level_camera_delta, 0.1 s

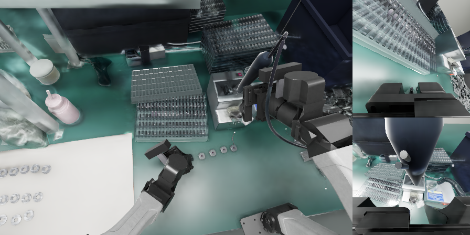R 233 542 284, -22 64 74, 96 2 27, 74. L 48 759 176, 28 60 75, 75 -63 22, 5. Camera 788, 0 91 41, 100 0 0

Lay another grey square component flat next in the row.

R500500500500500500500 L499501498501499500495
